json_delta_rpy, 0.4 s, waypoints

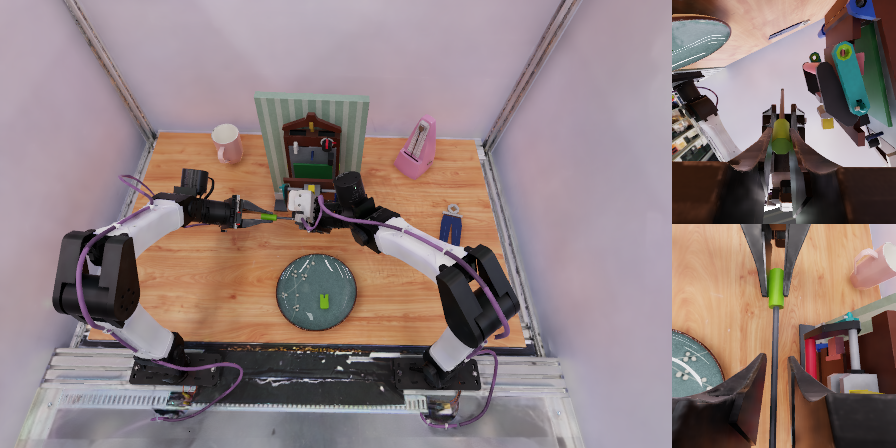R 330 31 172, 21 89 -41, 91 -3 40, 19. L 334 112 164, 20 -84 -51, 91 -4 41, 15. Camera -120 -49 917, 50 -1 -86, 1 -100 2

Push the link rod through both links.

{"right": {"position": {"x": -12.4, "y": -35.6, "z": 19.8}, "rotation": {"roll": 0.6, "pitch": -0.1, "yaw": 0.0}, "grip": 0.23}, "left": {"position": {"x": 28.3, "y": 56.7, "z": -18.3}, "rotation": {"roll": -0.3, "pitch": -7.4, "yaw": -1.7}, "grip": 0.00}}
